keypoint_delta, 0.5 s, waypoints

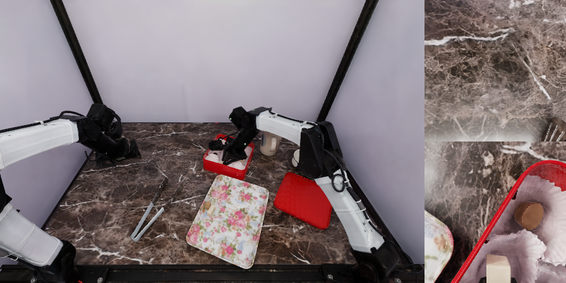R 54 609 580, -52 85 -11, -21 0 98, 15. L -311 535 518, 19 90 39, 96 -26 13, 95. Camera 658, 0 65 76, 100 0 0

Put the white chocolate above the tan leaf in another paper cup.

R500500500503500485496500514 L500500500
